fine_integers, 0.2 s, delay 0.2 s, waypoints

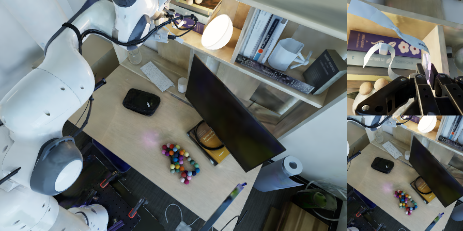R 789 228 602, 68 31 -67, -41 91 0, 11. Camera 282 -257 1076, 35 29 -89, 64 -76 0
78873,22761,60154,-4854,22640,2183,1122

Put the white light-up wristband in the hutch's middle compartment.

85393,24336,60154,-4700,22926,1979,0
